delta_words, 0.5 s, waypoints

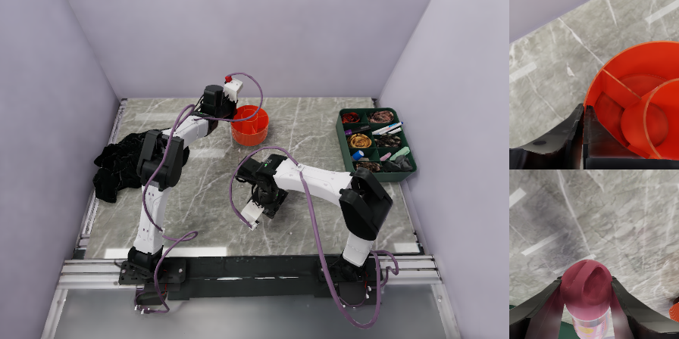R 73 871 395, 0 100 1, -85 0 53, 41. L -62 858 767, 48 45 76, 85 0 -53, 4. Camera 956, 2 86 50, 100 -2 0

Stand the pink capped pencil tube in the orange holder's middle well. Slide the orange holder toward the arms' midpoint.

R down 2 tipaway 0 close 41 L left 3 down 1 ccw 1 close 4
